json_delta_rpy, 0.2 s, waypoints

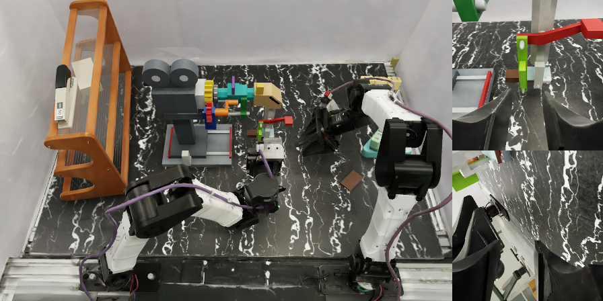R 331 -180 112, 0 81 -59, -17 -58 -79, 37. L 319 -65 135, 100 0 3, 0 -100 -1, 32. Camera -172 -4 921, 52 4 -85, 2 -100 -4

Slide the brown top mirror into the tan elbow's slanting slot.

{"right": {"position": {"x": -7.1, "y": -14.4, "z": -5.6}, "rotation": {"roll": -6.2, "pitch": 0.5, "yaw": -4.4}, "grip": 0.45}, "left": {"position": {"x": 0.6, "y": -0.6, "z": -0.3}, "rotation": {"roll": 0.2, "pitch": 0.2, "yaw": 0.1}}}
